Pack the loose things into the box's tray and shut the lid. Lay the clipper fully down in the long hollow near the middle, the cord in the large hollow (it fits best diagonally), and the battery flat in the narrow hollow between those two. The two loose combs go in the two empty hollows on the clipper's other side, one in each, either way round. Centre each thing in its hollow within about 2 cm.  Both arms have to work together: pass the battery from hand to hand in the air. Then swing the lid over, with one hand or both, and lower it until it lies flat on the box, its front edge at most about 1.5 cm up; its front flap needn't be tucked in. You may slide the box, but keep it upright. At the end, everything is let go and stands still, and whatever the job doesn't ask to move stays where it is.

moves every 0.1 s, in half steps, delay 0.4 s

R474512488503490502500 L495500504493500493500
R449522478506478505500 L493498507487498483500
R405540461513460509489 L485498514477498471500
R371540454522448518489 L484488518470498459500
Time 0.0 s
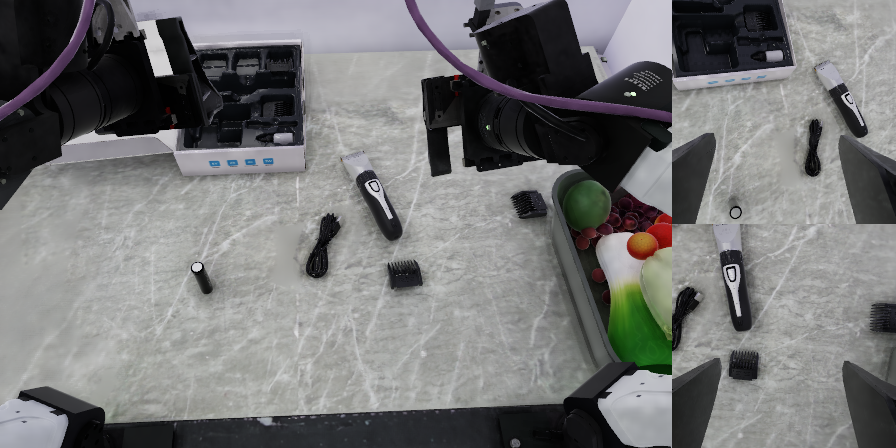C557 R539617357486569571598502518085 L456602362528546585594471485085

R349534453528442525484 L488472521469498451500
R338528455532440531492 L494466515467500447500
R333520461533438533487 L499468512467502444500
R329516460533438536492 L500470507465504443500
R325520462533438536490 L500472507463504441500
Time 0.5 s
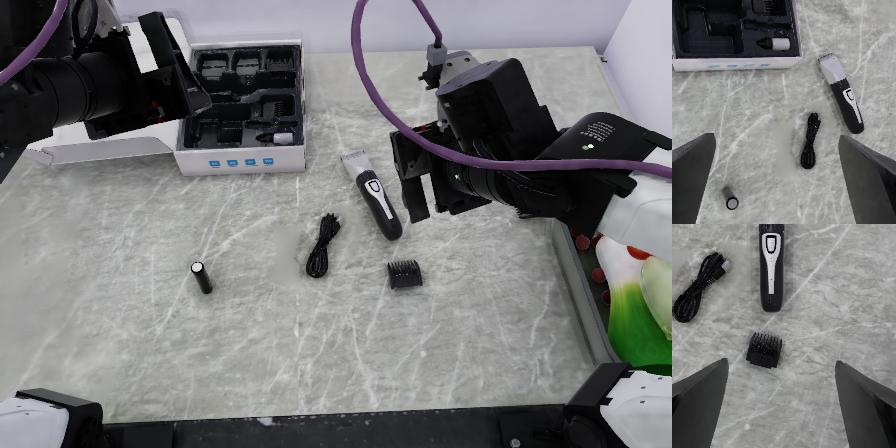C557 R527628348472570566593501538074 L451606366529553580591460494085

R323524458531436535495 L500470507463504441500
R325528462532434538500 L502468504467504447500
R325528465532434541500 L503468502469504451500
R343528478527448537500 L507468497476504458500
R360524485524460535500 L508466496481504464500
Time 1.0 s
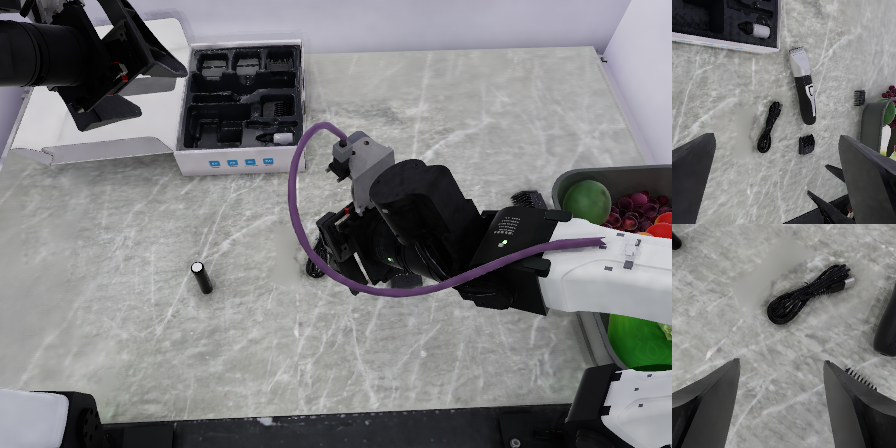C557 R501643335441560554570504571057 L446606371541559569575435511085

R390506499521476532500 L509468494488504472500
R407490512517486532500 L509468494494504478500
R423468518515492531500 L508470496499504484500
R434456519513496529500 L507470497501504488500
R451454514512496524500 L506472499501504491500
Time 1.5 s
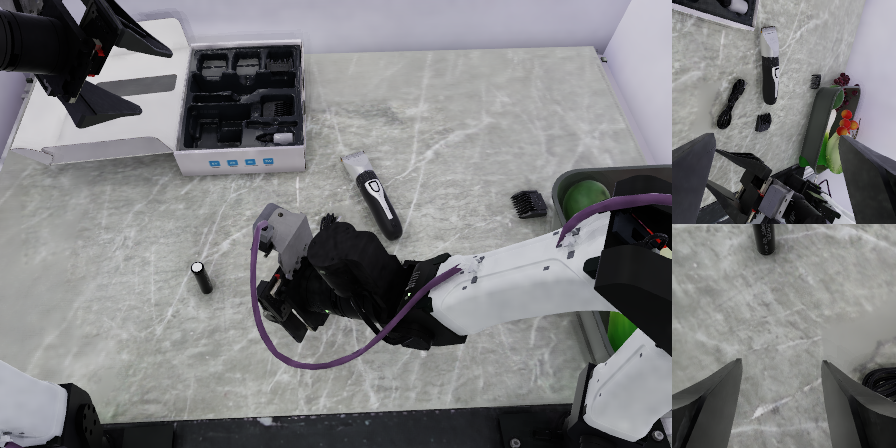C557 R479662328423553536544503590056 L443606373554560559558423526085

R461454509510496520500 L504472498503504492500
R465458507508496516500 L504474498503504492500
R468460507508498516500 L504478498504504495500
R469462505507498515500 L504486498
R472464505507498515500 L503494500
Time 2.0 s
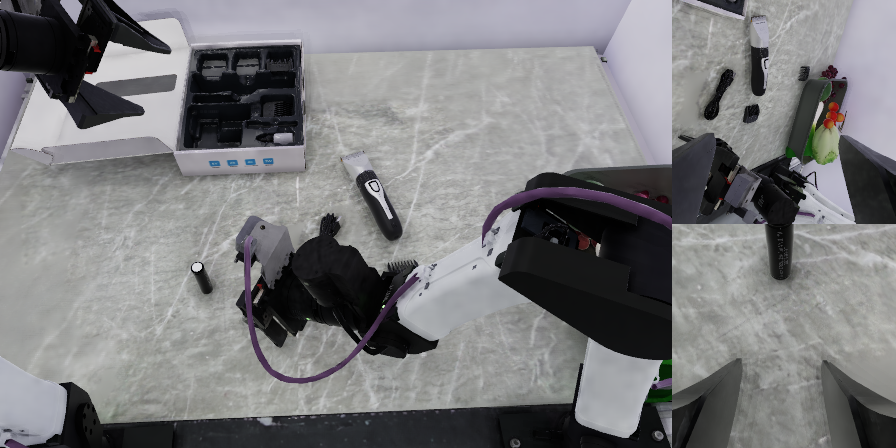C557 R472666330419546535541502591056 L444605373557559557554420528085

R476468505506498512500
R485478504504498508500
R493492503
hold
hold
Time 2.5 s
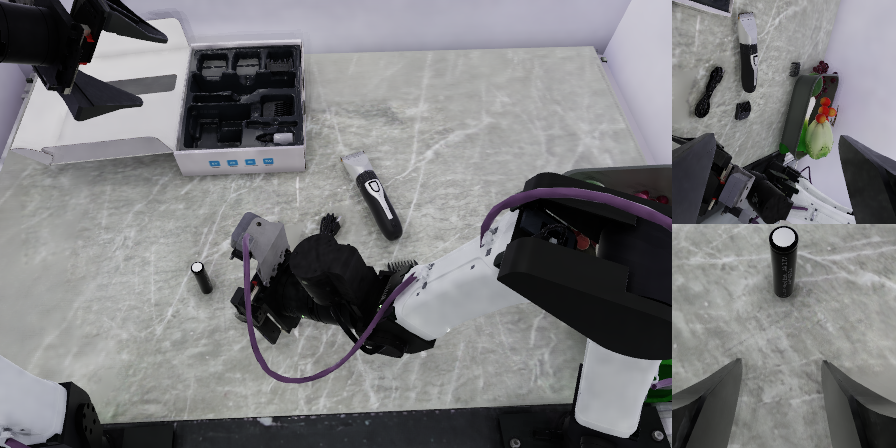C557 R469663330417542536540502592056 L444602373560556557552418526085

hold
hold
hold
R469510515
R436518530
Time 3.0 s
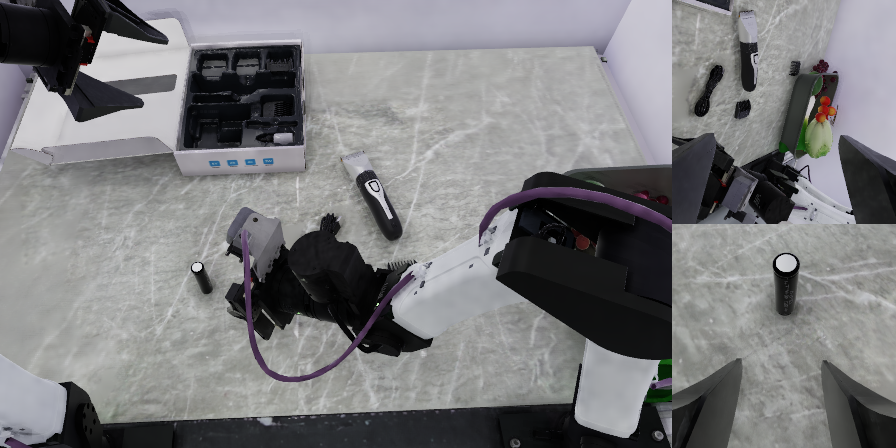C557 R468661330415539536539502592056 L444602373560556556552418526085

R420526539
R427532536
R451534524496502495500
R466530517497502493500
R484524508497502493500
R499518504497502493500
R506514502497502493500
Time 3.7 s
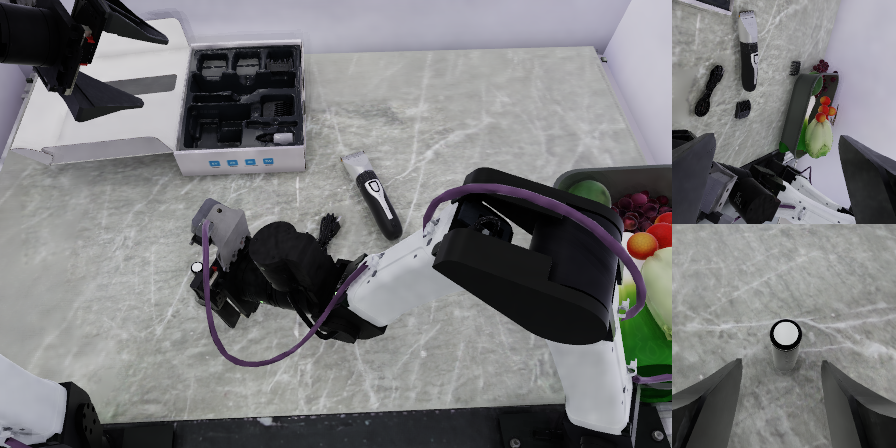C557 R455663336414536536539502592056 L444602373560556556552418526085

R509514501496502495500
R509514501496502495500
R509512501496502495500
R506512499496502495460
R506510499498502496460
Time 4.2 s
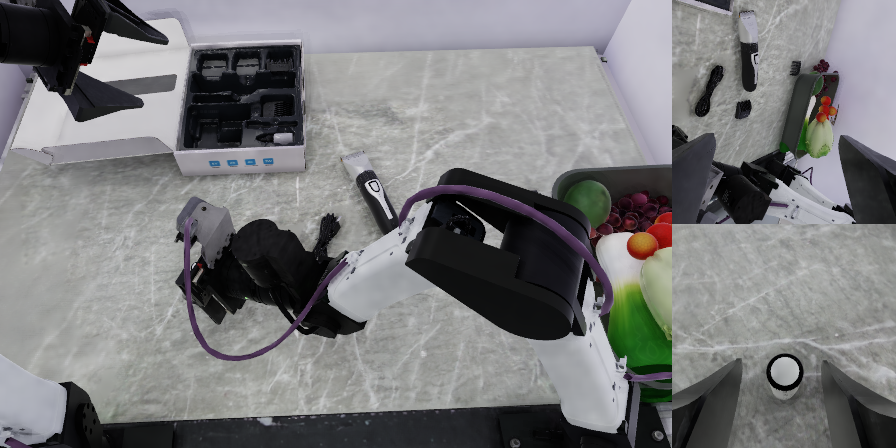C557 R451665338414537536539502592056 L444602373560556556552419526085

R503506500500502497460
R502502501498500499482
R503502500498500499483
R502502501498500499483
hold
hold
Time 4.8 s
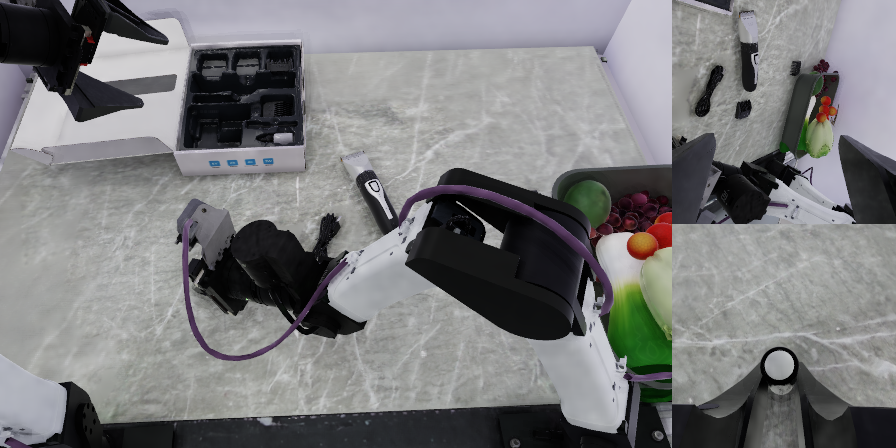C557 R451666337415539535539502592018 L444602373560556556552419526085

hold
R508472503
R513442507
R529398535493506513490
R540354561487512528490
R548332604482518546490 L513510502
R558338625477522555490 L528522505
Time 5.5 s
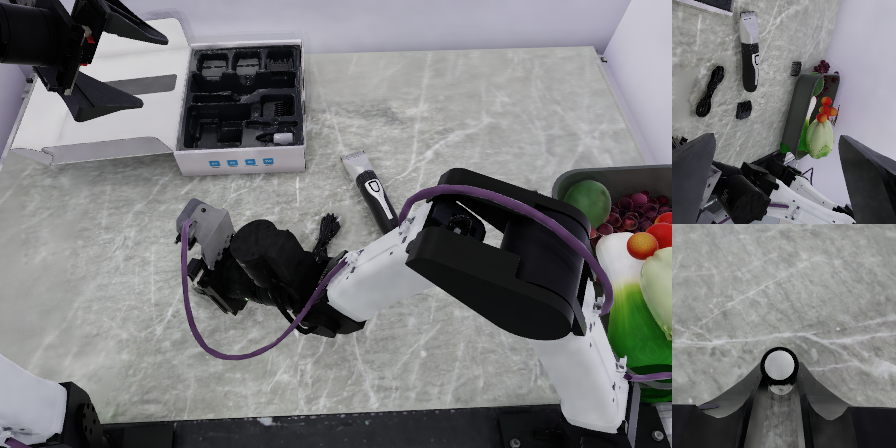C557 R451666337415540535539502592018 L444603373560557557552419526085

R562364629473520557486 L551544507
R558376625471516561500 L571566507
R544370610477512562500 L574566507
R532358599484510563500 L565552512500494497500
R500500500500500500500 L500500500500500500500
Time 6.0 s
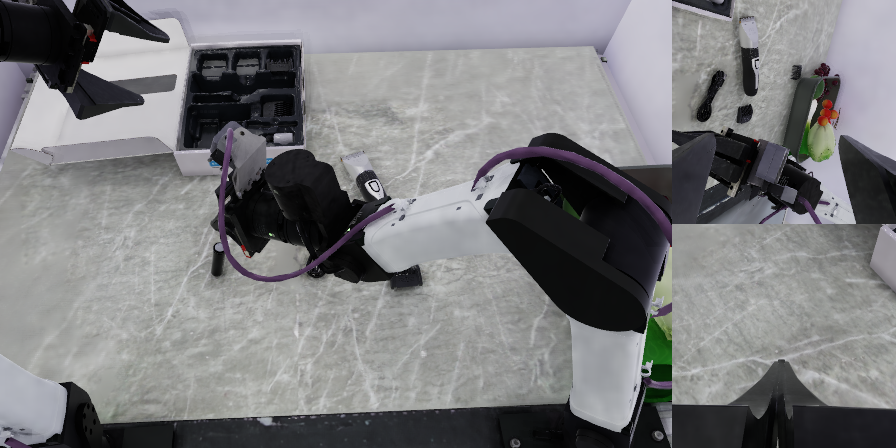C557 R461647354415532542548517586000 L445603374560556558553419525085

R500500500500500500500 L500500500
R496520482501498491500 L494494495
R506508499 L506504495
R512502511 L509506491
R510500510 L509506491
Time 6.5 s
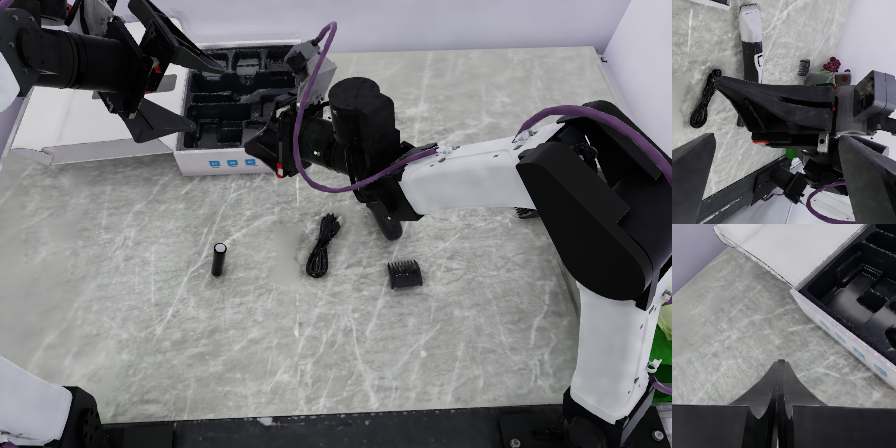C557 R470636374415519549553540575000 L457613375561558554554420526085

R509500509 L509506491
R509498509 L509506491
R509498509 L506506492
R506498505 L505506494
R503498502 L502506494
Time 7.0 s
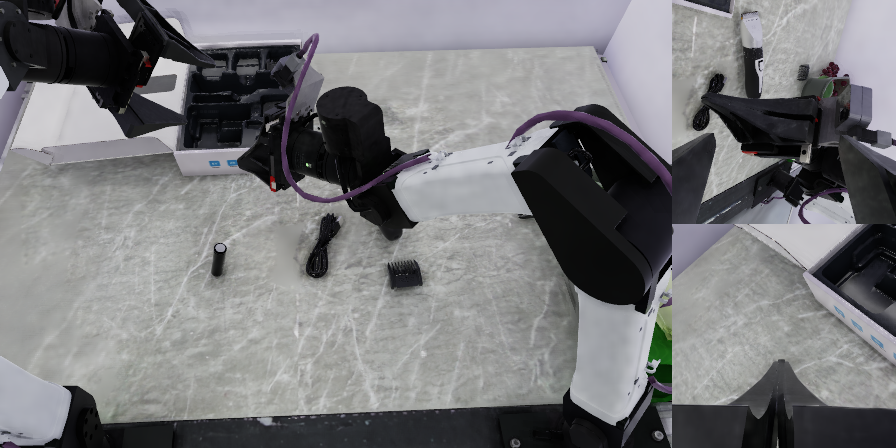C557 R469638371414522547552540576000 L455612375560558556554420526085

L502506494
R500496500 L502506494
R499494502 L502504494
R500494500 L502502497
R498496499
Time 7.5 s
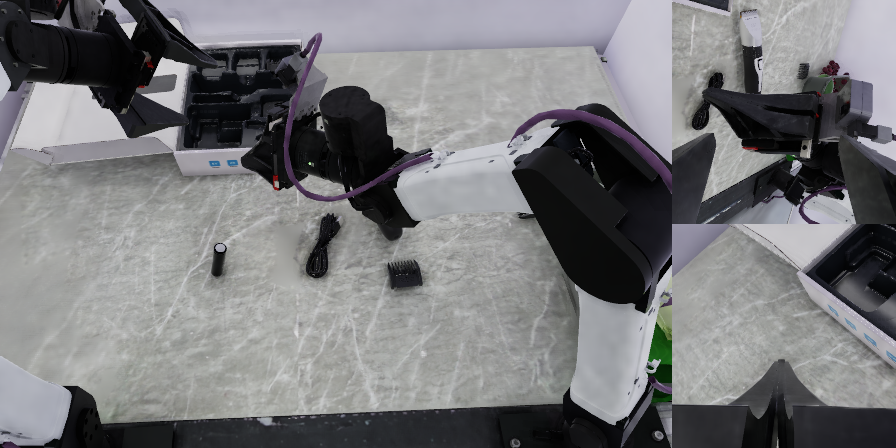C557 R470638372415523548553539575000 L456612375560558555554420525085

hold
hold
hold
hold
R503510465504496495514
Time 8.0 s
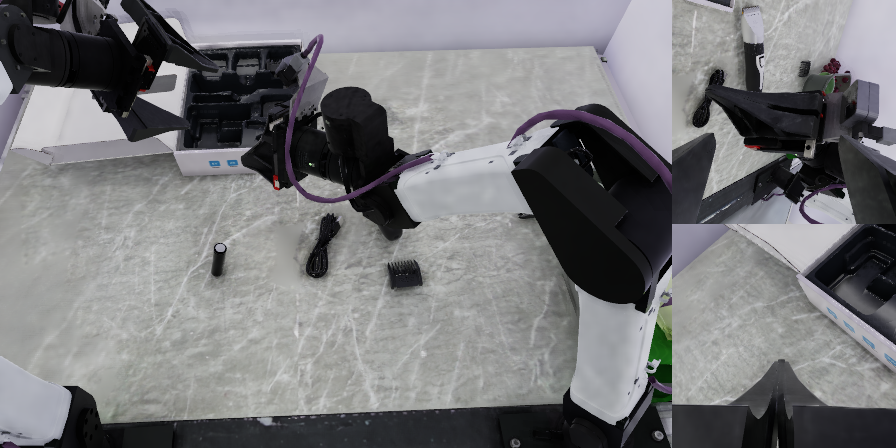C557 R470638372415521548553538576000 L456613375561558554554420526085

R506518433508492489507
R511544382519486474529
R506544349530478465520
R504548355537476463537
R505558380537478465521
R508556424533486472521
R510552448529492477507
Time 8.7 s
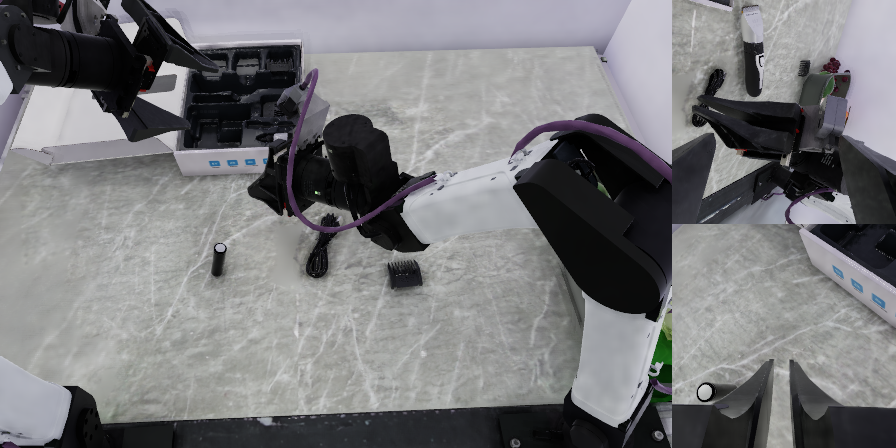C557 R472647361416529545553532578020 L456613374561558554554420526085

R504528471521496488505
R500518483514500495500
R497512490507500497500
R498510496
R498508496
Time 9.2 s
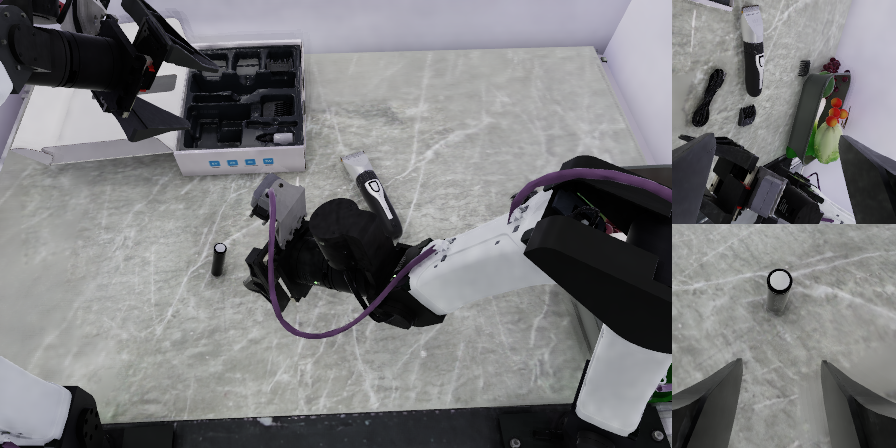C557 R474659338417540539545508589055 L456613374561558554554420526085

R496508495
R497510493
R497510493
R497508493
R498506496
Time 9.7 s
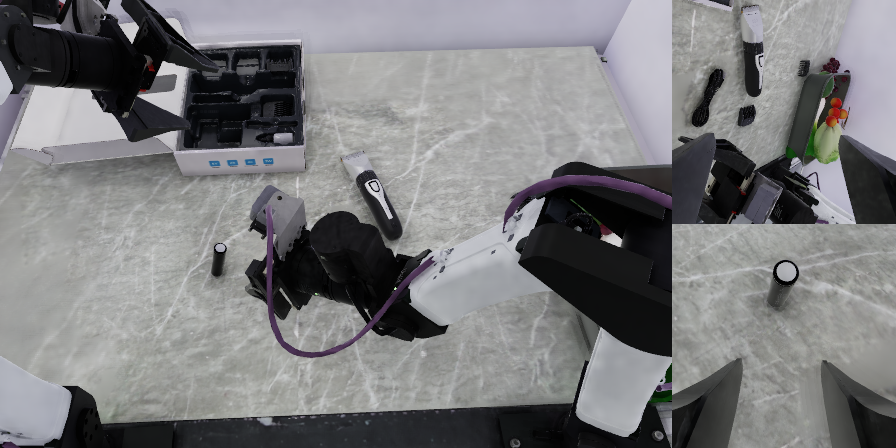C557 R474659337417539541546503589055 L456613374561558554554420526085

hold
hold
hold
hold
hold
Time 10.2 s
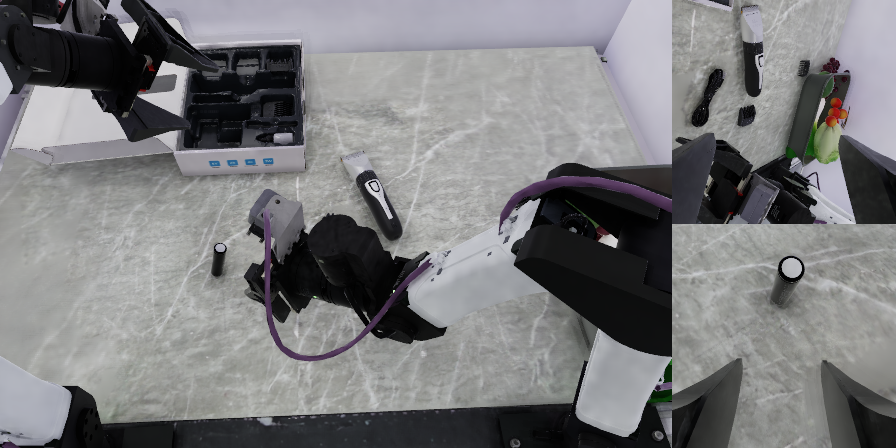C557 R474660336417539541545503589055 L456613374561558554554420526085

R468508517492510511500
R437518533482520522500
R415522542477524528500
R409504548478526534500
R424480541488520531500
R439476537492514524500
R460480525494508515500
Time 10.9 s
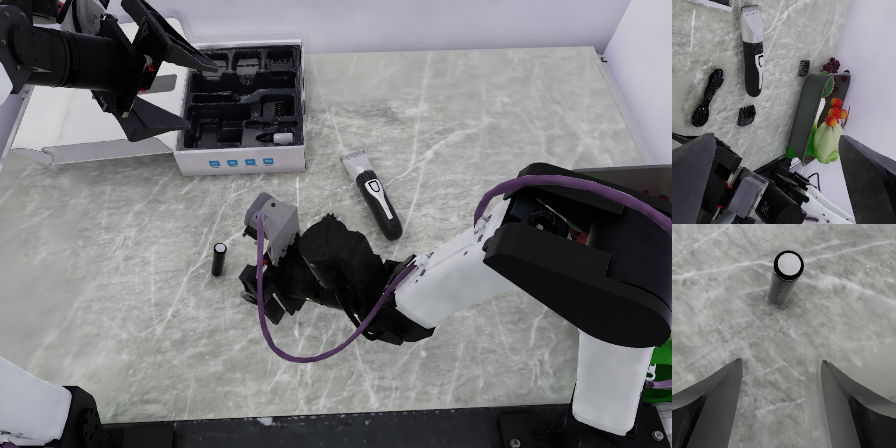C557 R470666338419540542548506587055 L456613374561558554554420526085

R470480518496504512500
R481482513497504508500
R486484509498504506500
R489484509498502506500
R490484507498502506500
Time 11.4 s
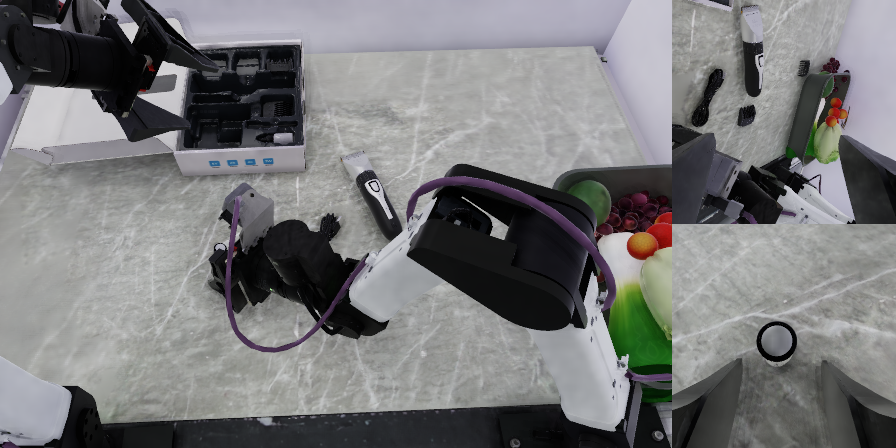C557 R459668344419535547555517582055 L456613374561558554554420526085

R488484506498502506460
R490486507498502506460
R490486507499502504460
R494492505498502503482
R498496503499500502483
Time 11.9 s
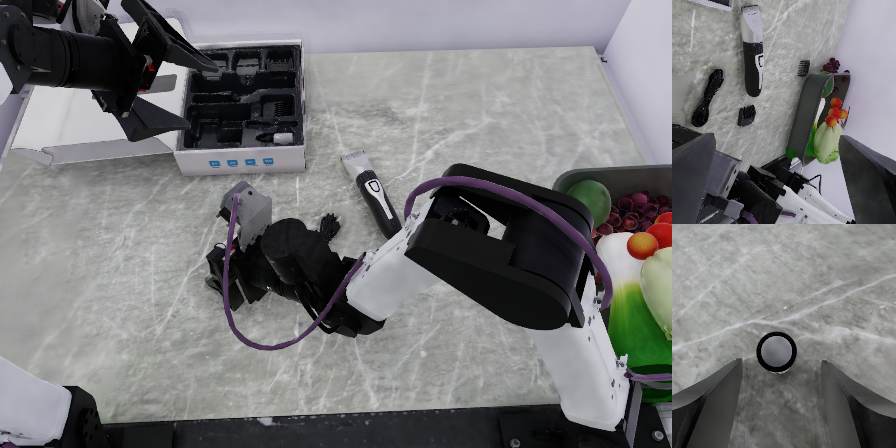C557 R458668345419534547555518581050 L456613374561558554554420526085

R500500503500500500483
R502502501500500500483
hold
hold
R505474504
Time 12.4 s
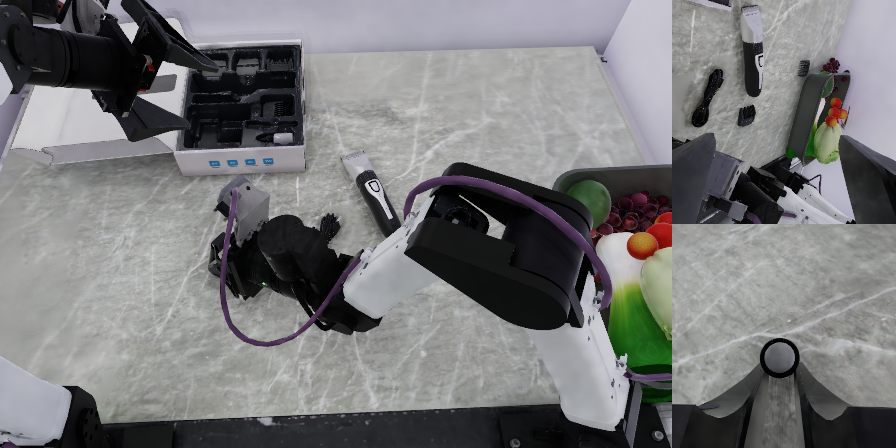C557 R457666345418532548555520581018 L456613374561558554554420526085

R508446506
R520404524497500508490
R529354545496502522490
R536330580494504535490 L504502501502500501500
R542338599491504543490 L509504501502502504500
R543364605487500542490 L516508504505502506500
R542382599484496540490 L519512508507502510500
R536390583486492537490 L518514513509500511500
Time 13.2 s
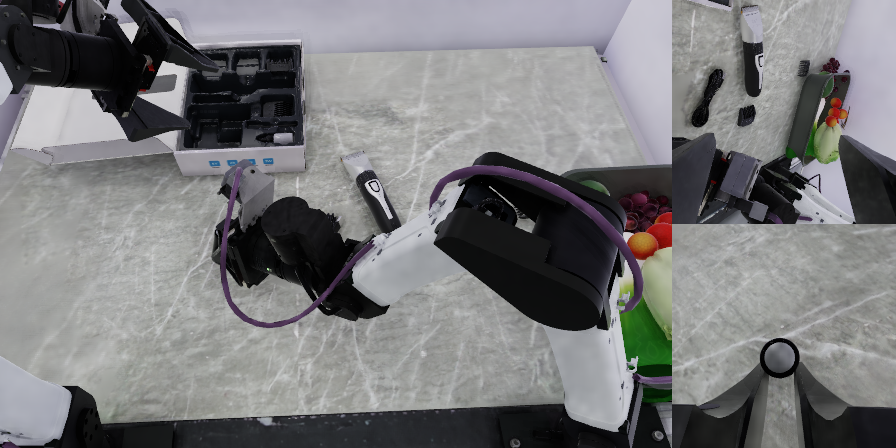C557 R460657349418532548556523579018 L456613374561558554554420526085

R528386570490490537490 L515514513511498513500
R521402550492490531490 L507512515509498511500
R514420535494490525490 L503510512507498510500
R509440519496492519490 L499504512507496507500
R506456509498492513490 L497506510507496507500
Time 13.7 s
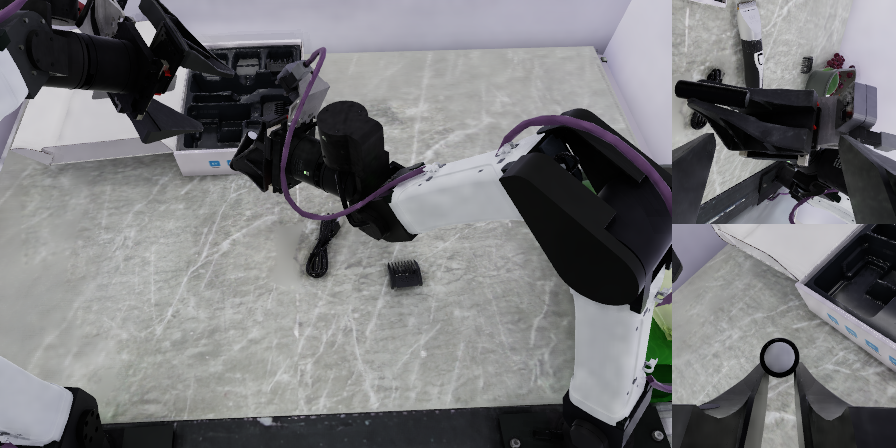C557 R469636373417515553554542573018 L461615374561558553556420522085

R503472502499494509490 L496506509505498506500
R503478500501494506490 L494502508504498505500
R503480500502496504490 L494500508504498505500
R504482501 L494500508504498505500
R503482502 L494500508504498505500
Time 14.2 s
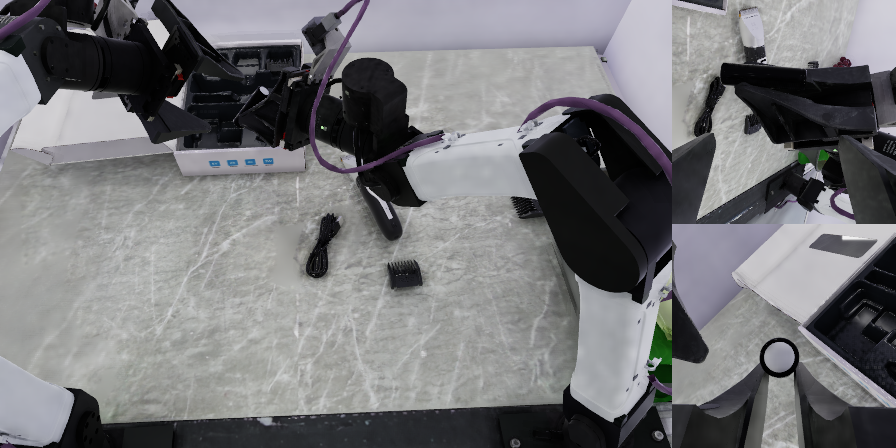C557 R472626380415507552547551572018 L462616375560559555559422520085

R503482502 L495498506505498504500
R503482502 L496498505
R503486500 L498498503
R501490498
R501490498
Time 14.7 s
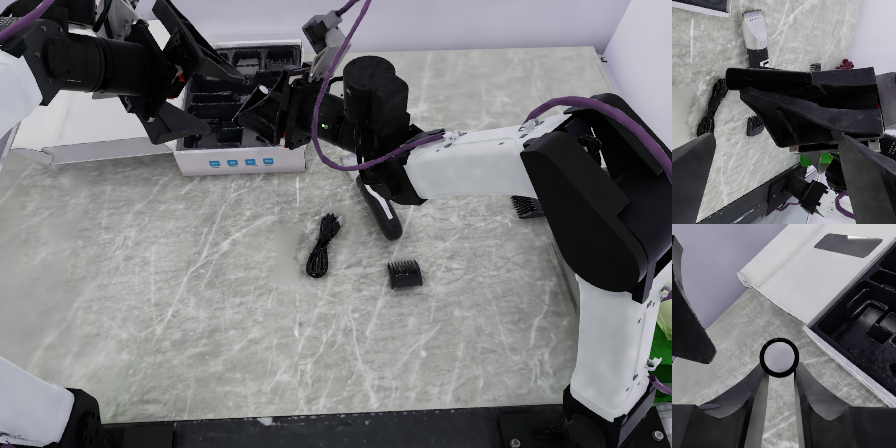C557 R472626380414506550546552572018 L462617376559559555560422520085

R501490498
R501490498
R501490498
R501490498
R500490500
